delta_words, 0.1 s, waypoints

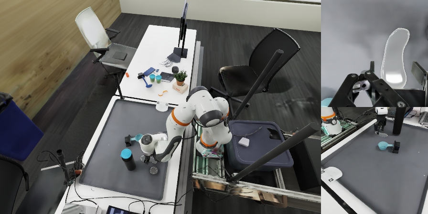R -76 1230 426, 1 100 2, -25 3 -97, 69. Camera 1258, 1 80 60, 100 -1 0

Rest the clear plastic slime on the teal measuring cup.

R left 3 down 14 near 3 tipnear 1 close 1
